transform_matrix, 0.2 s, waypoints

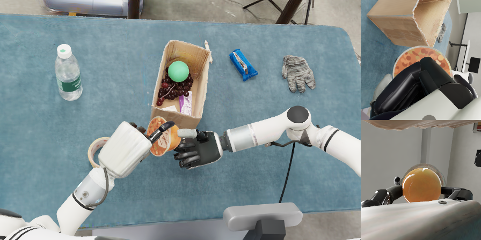R 298 98 189, 11 80 59, 4 59 -80, 59, tips -5 91 125, -20 137 149, -16 82 75, -38 83 72, -49 78 67. L 285 128 207, 39 -75 -53, 26 -46 85, 95, tips 10 69 137, 33 154 146, 25 75 72, 42 70 77, 58 68 66. Camera 9 204 880, 43 -17 -89, -7 -99 15
right matrix: 0.994 0.035 0.107 0.298 -0.107 0.593 0.798 0.098 -0.036 -0.804 0.593 0.189; gripper: 0.059; thumb: -0.005 0.091 0.125; index: -0.020 0.137 0.149; middle: -0.016 0.082 0.075; ring: -0.038 0.083 0.072; little: -0.049 0.078 0.067
left matrix: 0.884 0.258 0.391 0.285 0.468 -0.460 -0.755 0.128 -0.015 0.850 -0.527 0.207; gripper: 0.095; thumb: 0.010 0.069 0.137; index: 0.033 0.154 0.146; middle: 0.025 0.075 0.072; ring: 0.042 0.070 0.077; little: 0.058 0.068 0.066

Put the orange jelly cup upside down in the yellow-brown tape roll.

right matrix: 0.993 0.035 0.109 0.298 -0.108 0.593 0.798 0.097 -0.037 -0.804 0.593 0.188; gripper: 0.013; thumb: -0.005 0.090 0.126
left matrix: 0.883 0.264 0.387 0.289 0.468 -0.460 -0.755 0.128 -0.022 0.848 -0.530 0.205; gripper: 0.058; thumb: 0.010 0.071 0.136; index: 0.032 0.150 0.147
